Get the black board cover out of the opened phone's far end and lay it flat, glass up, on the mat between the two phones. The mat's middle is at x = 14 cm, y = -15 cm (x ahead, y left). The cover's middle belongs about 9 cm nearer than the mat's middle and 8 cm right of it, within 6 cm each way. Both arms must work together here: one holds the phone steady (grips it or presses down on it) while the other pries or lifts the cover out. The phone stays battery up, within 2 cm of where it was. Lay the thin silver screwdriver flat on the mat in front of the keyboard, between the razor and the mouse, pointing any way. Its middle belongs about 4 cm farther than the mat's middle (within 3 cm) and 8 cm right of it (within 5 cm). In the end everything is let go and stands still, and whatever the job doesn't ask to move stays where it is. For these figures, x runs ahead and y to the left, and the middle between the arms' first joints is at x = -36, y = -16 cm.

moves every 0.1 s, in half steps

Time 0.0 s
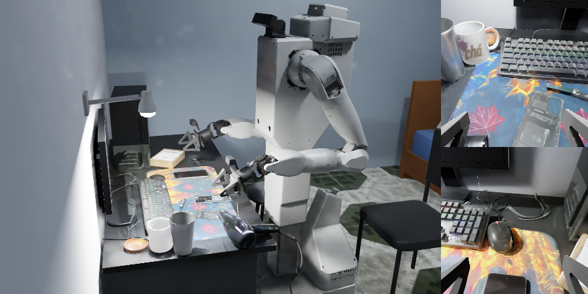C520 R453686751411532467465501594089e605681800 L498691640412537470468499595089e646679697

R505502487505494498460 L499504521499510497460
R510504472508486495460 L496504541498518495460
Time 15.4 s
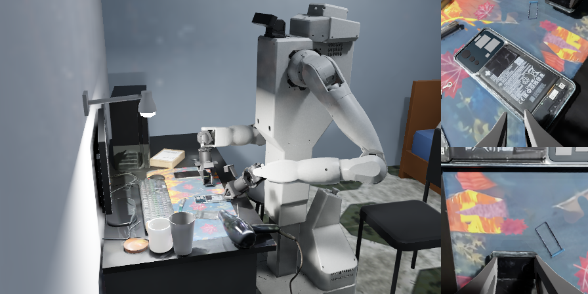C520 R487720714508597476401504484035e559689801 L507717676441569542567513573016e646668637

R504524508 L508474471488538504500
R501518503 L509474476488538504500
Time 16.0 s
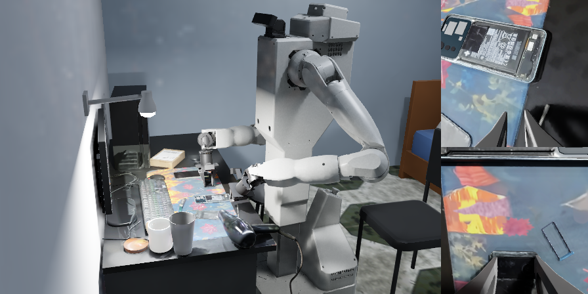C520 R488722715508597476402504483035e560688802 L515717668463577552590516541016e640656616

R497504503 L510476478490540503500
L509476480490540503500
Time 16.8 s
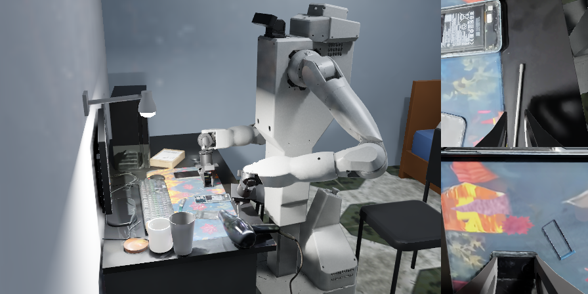C520 R488723715508597476401504483035e559688803 L521717660482583552598515510016e634648606

L493488508500512506500
L495494509500512506500
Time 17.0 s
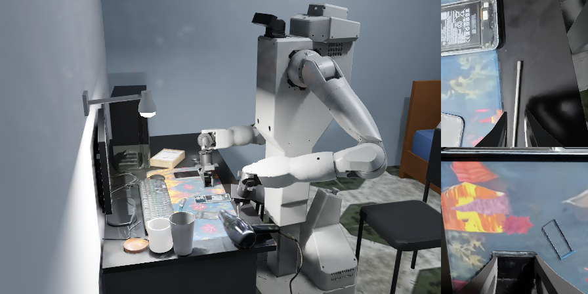C520 R488723715508597476401504483035e559688803 L522718660484584552599514507016e633648606

L493492506500512506500
L493490506501512504500
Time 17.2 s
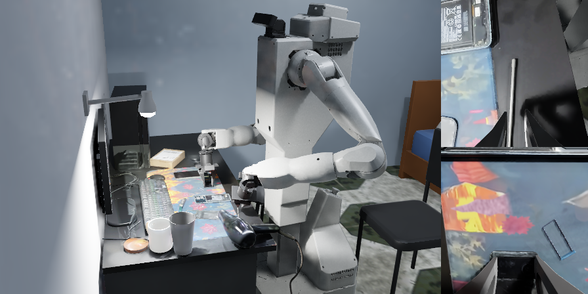C520 R488723715508597476401504483035e559688803 L523720659486584552599514505016e633649606

L488484509502510507500
L486480510502508507500
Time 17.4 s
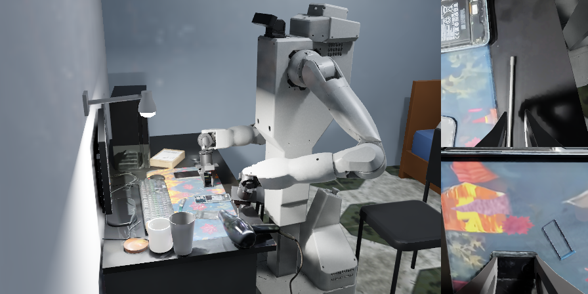C520 R488723715508597476401504483035e559688803 L523720659486585552599513504016e633649606

L487480512504506508500
L488480510504506508500
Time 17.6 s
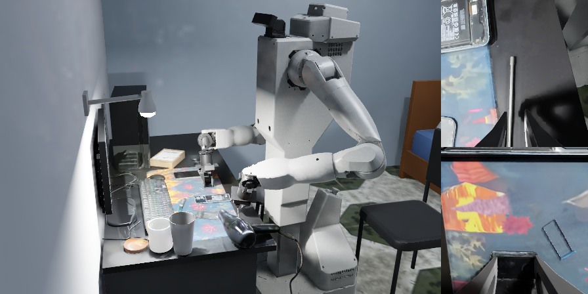C520 R488723715508597476401504483035e559688803 L523720659487585552599513503016e632649605

L488480510502506507500
L487480512502506507500
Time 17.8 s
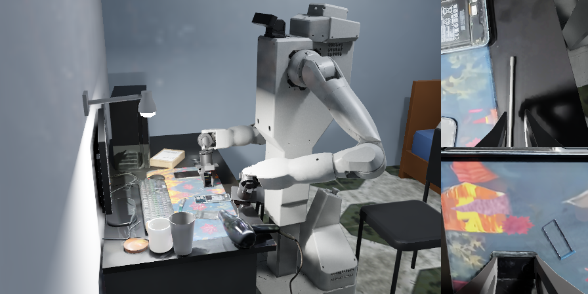C520 R488723715508597476401504483035e559688803 L522720659486584552599514503016e632649605

L490484509502502505500
L495490507
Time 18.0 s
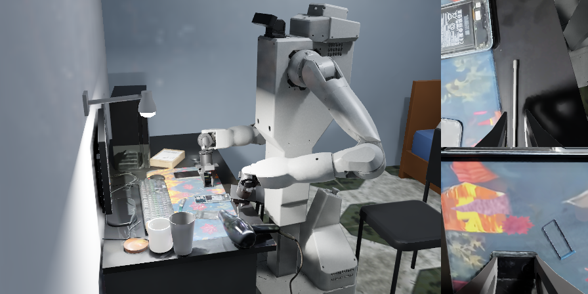C520 R488723715508597476401504483035e559688803 L522719660486584552599515502016e632649605

L499496502
hold
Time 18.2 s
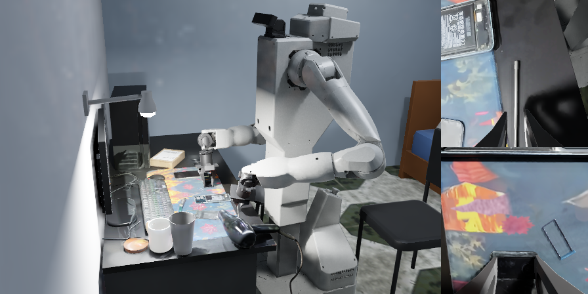C520 R488723715508597476401504483035e559688803 L521719660486584552599516502016e632649605

hold
hold
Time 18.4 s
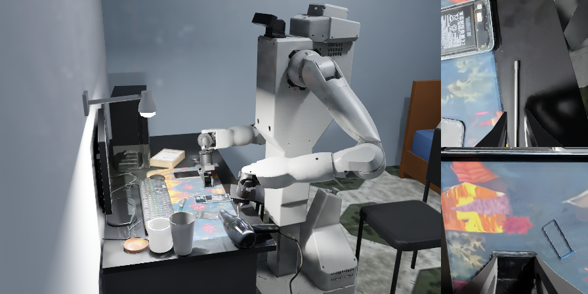C520 R488723715508597476401504483035e559688803 L521718660486584552599516502016e632649605

R500496500500500500521 L497514503500502500500
R500492500500500500521 L496530505500504500500
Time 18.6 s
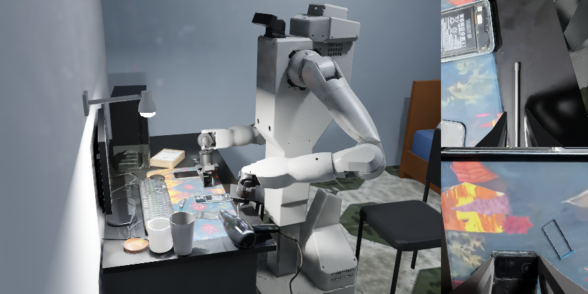C520 R488723715508597476401504484048e559688803 L521719660486584553599516501016e632649606

R499478504500500500514 L496532505
R495464507 L497524501
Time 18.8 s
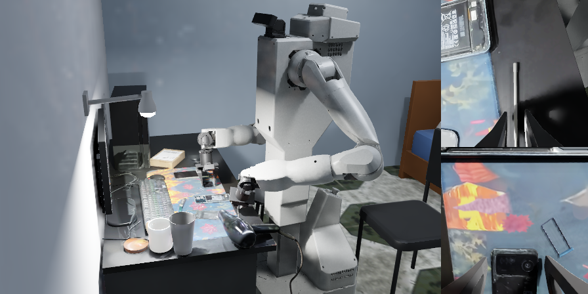C520 R488721716508597476401504484055e558688803 L521722661486583553599516500016e631651607

R496470505 L498510499
R493476506 L498506499
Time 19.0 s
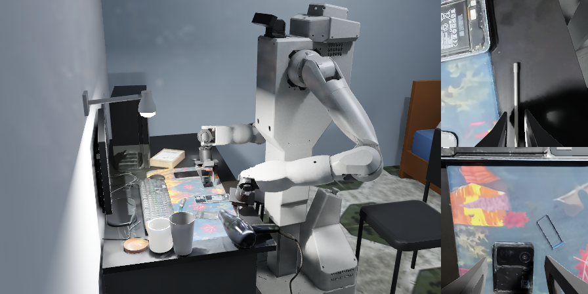C520 R487718716508597476401504483055e557688804 L521723661486583553599516500016e631652608

R497478508 L501508498
R497476508 L503510499
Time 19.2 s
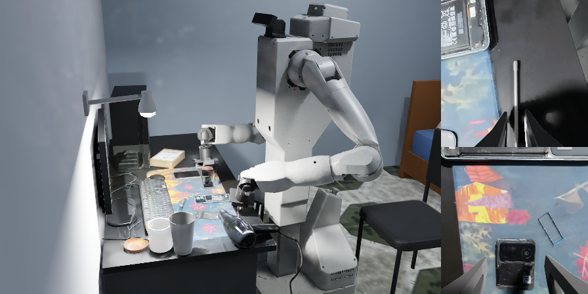C520 R488716716508597476402504483055e556688805 L521723661487584553599516500016e631652608

R496478505e480496514 L502508501
R497482503e480496514 L502508501
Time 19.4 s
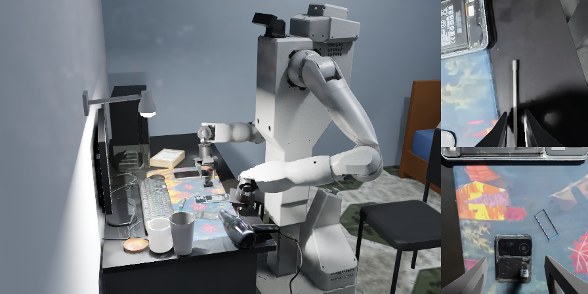C520 R487714717507597476401504484055e555687806 L521724661487584553599516500016e631652608

R497484508 L502508501
R501484504 L502510501
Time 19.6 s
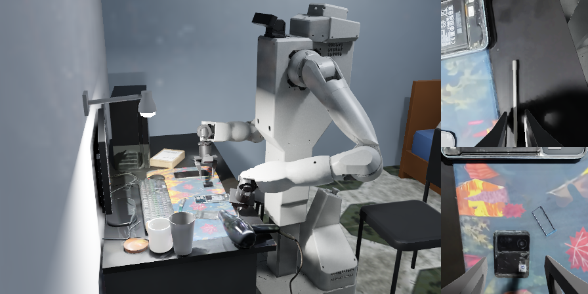C520 R486712717507597476401503484055e553687807 L521724661487584553599516499016e631652608

R501484503e467490526 L502510501
R499488504e471492521 L500510500
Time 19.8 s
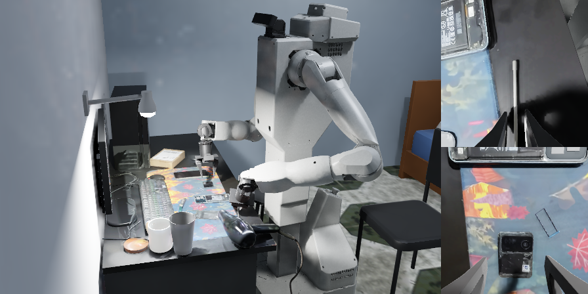C520 R487711717508597476401504483055e551686809 L521724661487583554599516499016e631652608

R493494506 L500510500
R497498503 L502510501
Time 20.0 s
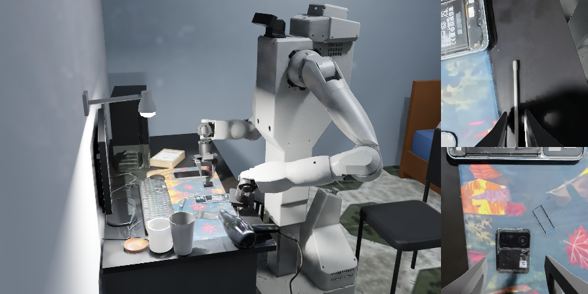C520 R486711718508597476402504483055e549686811 L521724661487583554599516499017e631652608

L502508501
L502508501
L500508500
L500506500
L500506500
L501506498
L501506498
L501506498
L501506498
L501506498
L501506498
L501506498
R492490523496504501500 L500506500500500500495
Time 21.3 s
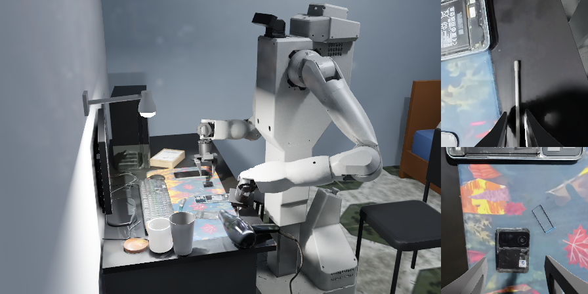C520 R486710718507597476401503484055e549686811 L520724661487583554599517499016e630652608

R483478547489510500500 L501506498500500500495
R481476563485512501500 L501506498500500500494
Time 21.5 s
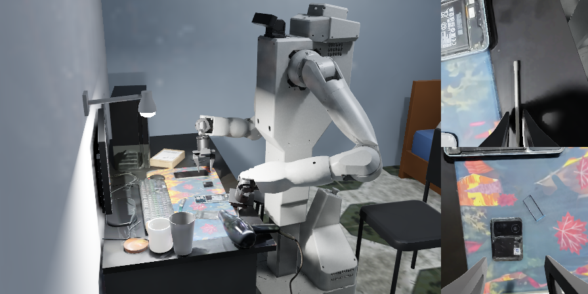C520 R483706723505595470401502488055e552685813 L520724661487583554599516498012e630652608

R486482567485510499500 L501506498497498501495
R490484562485510499500e529486553 L501504498497498501495
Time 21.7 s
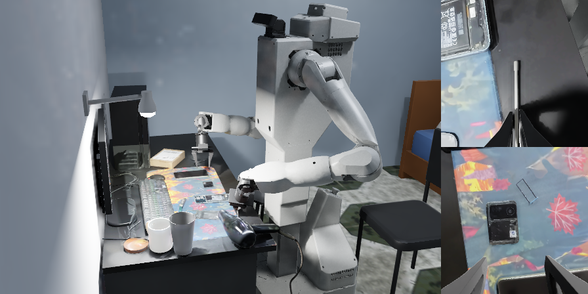C520 R481704729504593464400502492055e556685817 L520724661486583554599517499005e630652608

R486480561487510500500e524482556 L503504499498500499495
R485480565489508500500 L504506499
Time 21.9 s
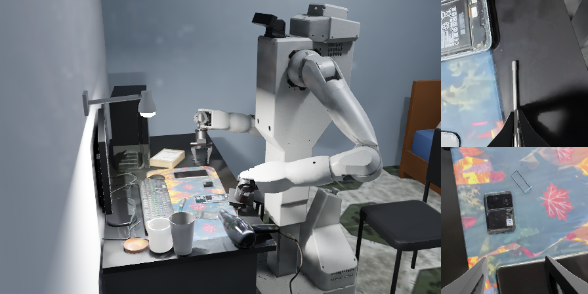C520 R479701735502591460400501496055e558683822 L520724661486583554598518499003e630652608

R486484555489508500500 L505506498
R495490537492506499500 L504504499
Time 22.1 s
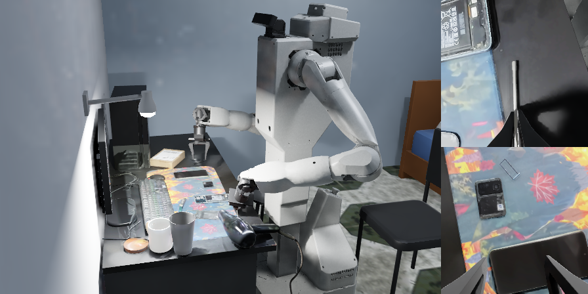C520 R476699742500590457400500500055e560683824 L520724661486583554598517499003e630652608

R501494526492504499500e508484537 L504504499499500497506
R497492520494504500500e500482540 L505506498
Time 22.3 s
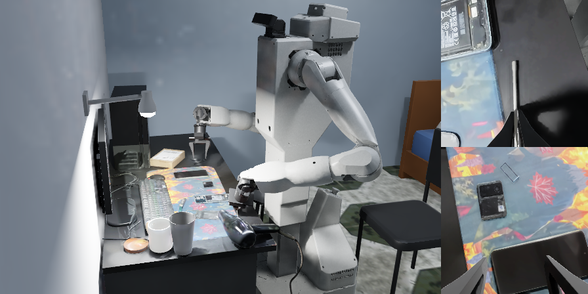C520 R477698742500588453400500501055e562682826 L520724661486583554598517499003e630652608

R496496528498502499500 L505506498
R491496524498504499500 L505506498
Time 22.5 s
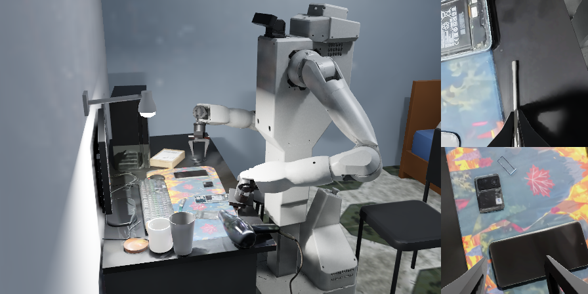C520 R475697746499588453400500502055e562680829 L520724661486583553598517499003e630652608

R497496514 L505506498
R500498511496502501500e502488524 L504504499
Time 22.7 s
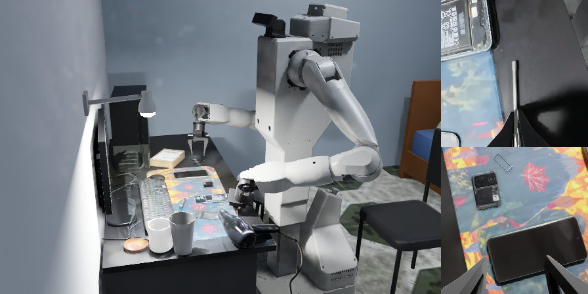C520 R475697747498587451400500504055e562680830 L520724661486583553598517499003e630652608

R500496511e500486528 L504504499
R499498519498500499500 L505504498
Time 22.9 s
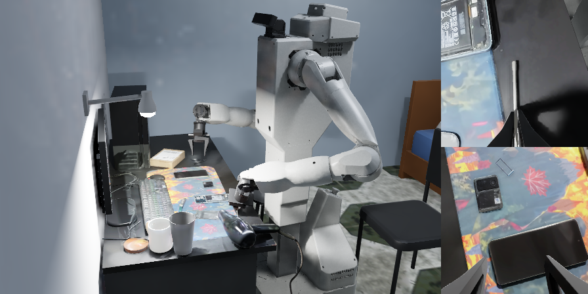C520 R475696747498587450400500504055e562679832 L520724661486583553598517499003e630652608

R497498514 L505504498
R501500503 L504504499
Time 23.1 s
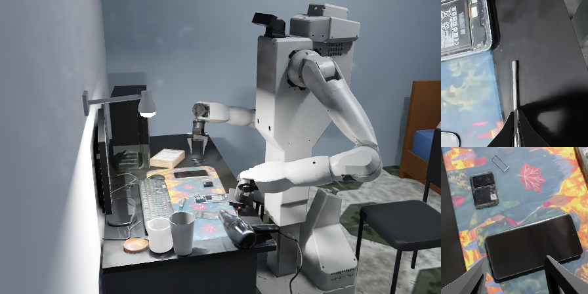C520 R474696749497586450400500505055e562679833 L520724661486583553598517499003e630652608

R504502499e498494510 L504504499
R504502499e497494509 L505504498
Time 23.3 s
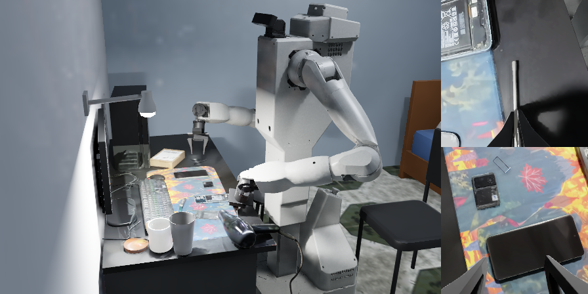C520 R474696749498586449400500504055e562679833 L520724661486583553598517499003e630652608

R504504501 L505506498
L505506498
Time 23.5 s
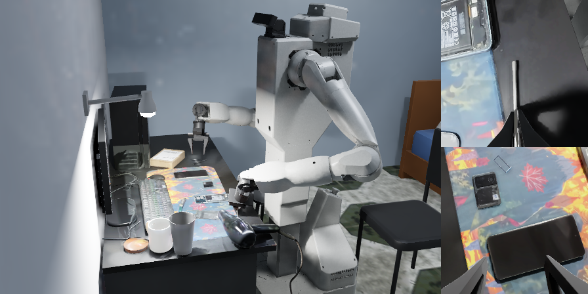C520 R474696749498586450400500504055e562678833 L520724661486583553599517499003e630652608

L504504499
L504504499
L505504498
L505504498
L504506499
L505506498
L505504498
L504504499
L504474499
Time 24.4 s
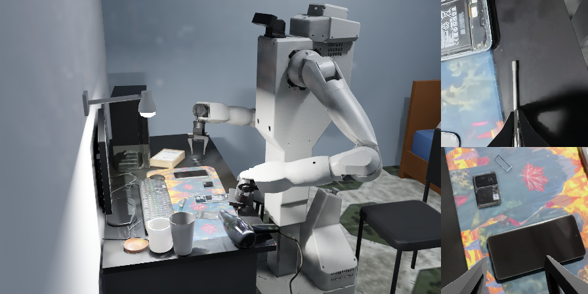C520 R474696749498586450400500504055e562678834 L520724661486583553599517500003e630652608

L504444499500498500500
L482438515500496500500
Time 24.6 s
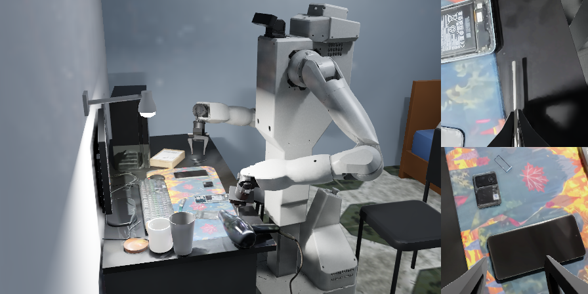C520 R474696749498586450400500504055e562678834 L520719661485584552599516502003e630651607

L456444527500496500500
L449458535502496501500
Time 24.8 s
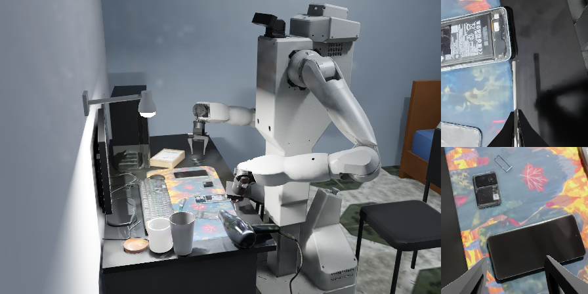C520 R474696749498586450400500504055e562678834 L515716663484584552599516504003e628653608

L445472540504496501500
L443486541502496501500
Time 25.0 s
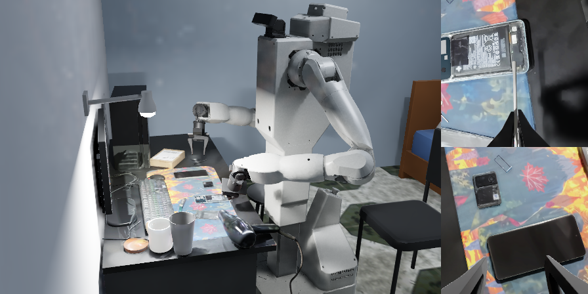C520 R474696749498586450400500504055e562678834 L510714667483584551598516506003e624657610

L436488547502494501500
L454486532
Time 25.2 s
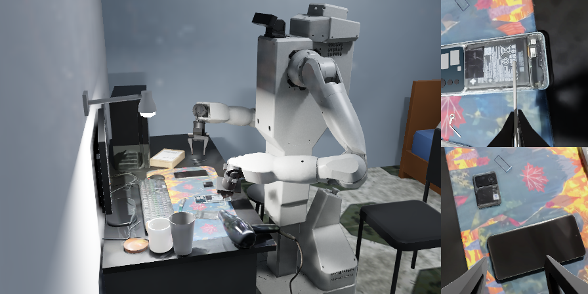C520 R474696749498586450400500504055e562678834 L505714672481584551598517509003e619661614

L454486532501498503500
L448492532500496500500
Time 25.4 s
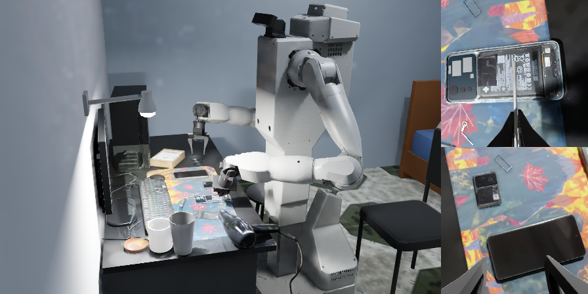C520 R474696749498586450400500504055e562678834 L500715673480584550598517510003e615664616

L437492543503494499500
L453484536
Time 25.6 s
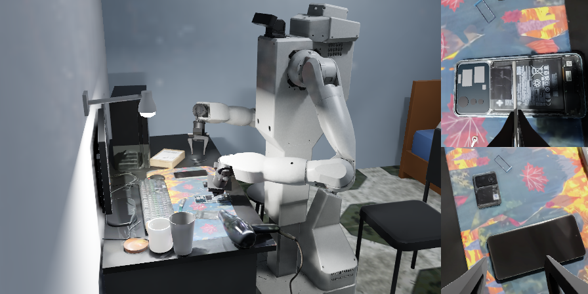C520 R474696749498586450400500504055e562678834 L495715678479584550598516513003e610668619

L455486530502498501500
L450490533500496500500
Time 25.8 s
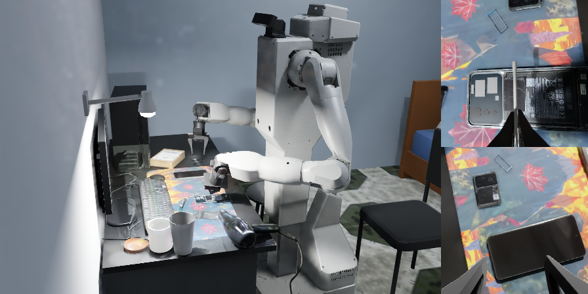C520 R474696749498586450400500504055e562678834 L491715680478584550598517514003e606670622

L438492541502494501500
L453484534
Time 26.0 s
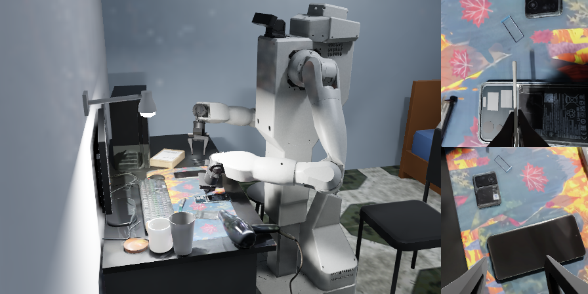C520 R474696749498586450400500504055e562678834 L485715684477584550597517516002e601672625

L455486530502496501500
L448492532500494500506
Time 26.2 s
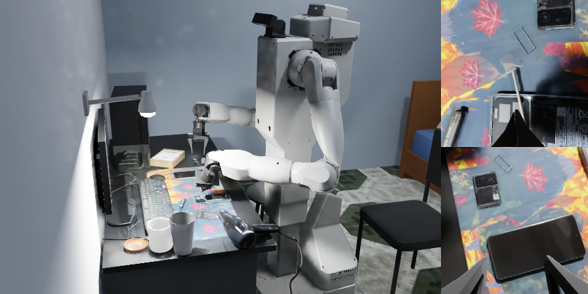C520 R474696749498586450400500504055e562678834 L481715687476584548597517518000e597674628

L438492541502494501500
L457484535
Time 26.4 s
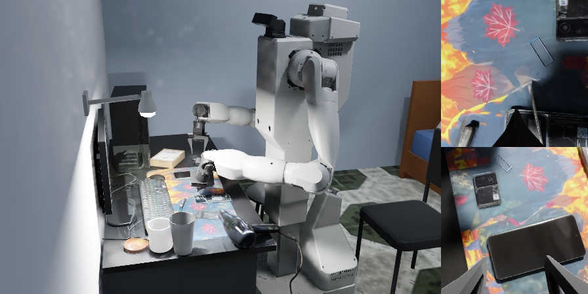C520 R474696749498586450400500504055e562678834 L475715691476584549597516520000e593676631

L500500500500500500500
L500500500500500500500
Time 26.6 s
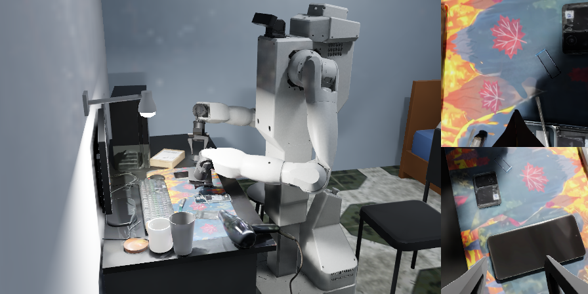C520 R474696749498586450400500504055e562678834 L474715692475584548596517520000e591676632

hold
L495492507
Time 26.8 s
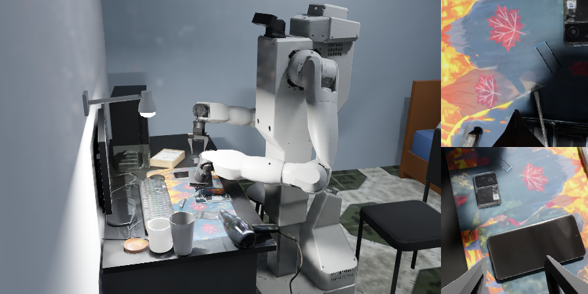C520 R474696749498586450400500504055e562678834 L474717692475584548596516521000e591676633

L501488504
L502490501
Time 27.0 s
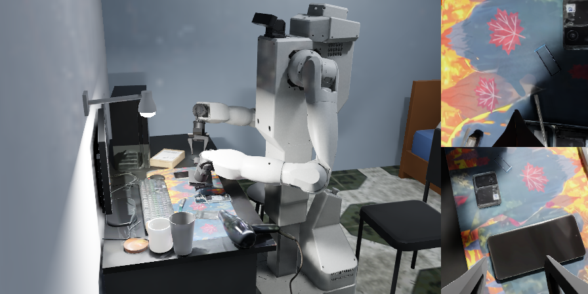C520 R474696749498586450400500504055e562678834 L474716692475584548596517521000e591676633

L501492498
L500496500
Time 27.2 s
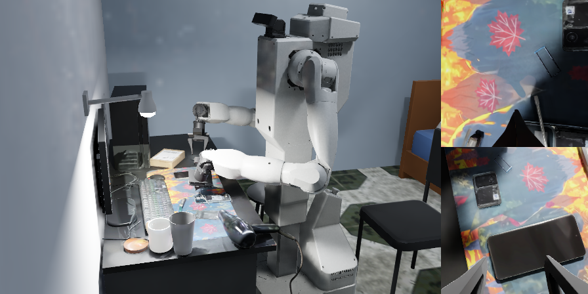C520 R474696749498586450400500504055e562678834 L474716692475584549596517521000e591676633

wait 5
L512502491500492500517
L523504485500484500517
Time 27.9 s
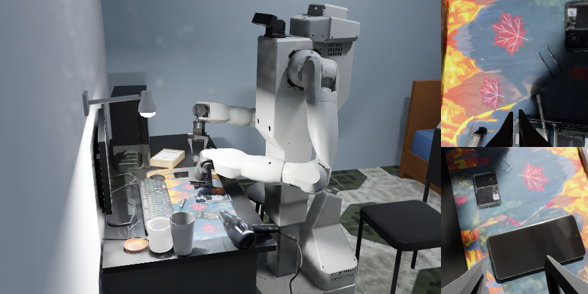C520 R474696749498586450400500504055e562678834 L474714691472583548595518524010e592676633

L521506489501490498511
L527516495501492496500
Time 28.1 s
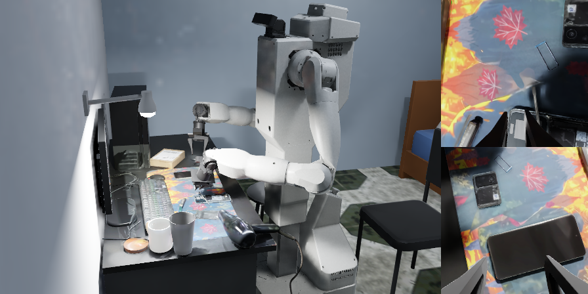C520 R474696749498586450400500504055e562678834 L477715690471584547595517528016e596676632

L522512493501488498500
L521508490500488500500
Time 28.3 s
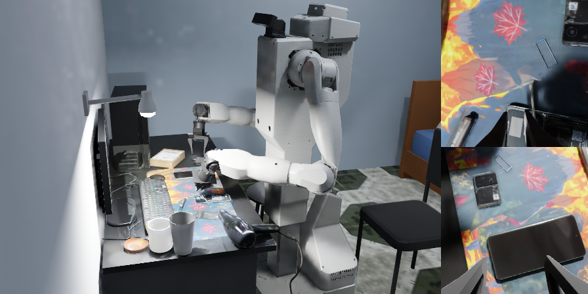C520 R474696749498586450400500504055e562678834 L478715689469583546593517532016e598677633

L522508493501490498500
L515508493499492497500
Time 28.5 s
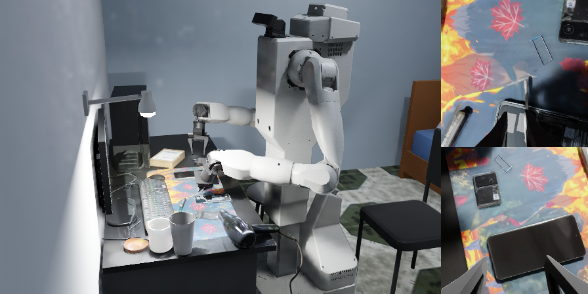C520 R474696749498586450400500504055e562678834 L480716688468584545592516535016e601677633

L510510495
L508514496
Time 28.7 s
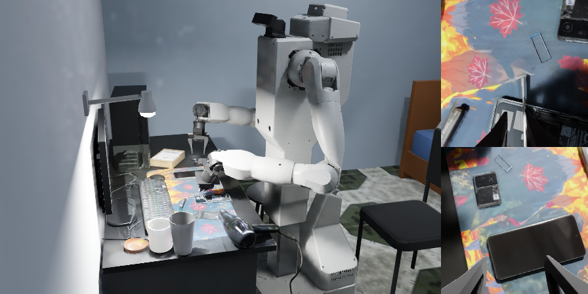C520 R474696749498586450400500504055e562678834 L480716688468584545592516536016e602677633

L508516496500496500500
L508514496
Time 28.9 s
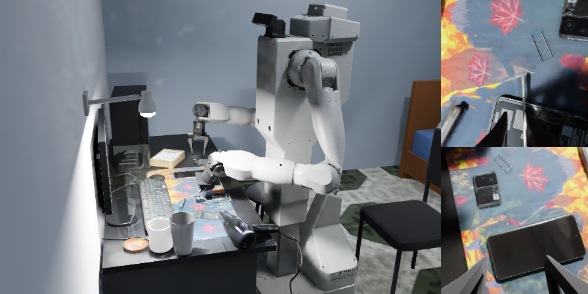C520 R474696749498586450400500504055e562678834 L481717688467584544592516537016e602677633

L506510500
L502506501
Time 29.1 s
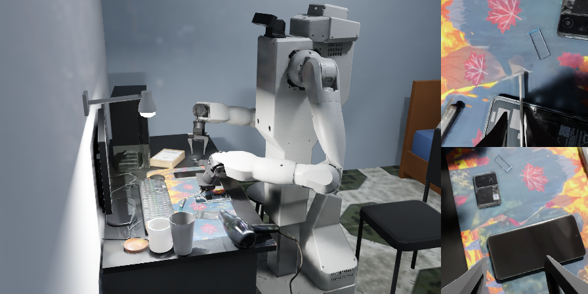C520 R474696749498586450400500504055e562678834 L481717688467584544591516537016e603677633

hold
hold
L502508501
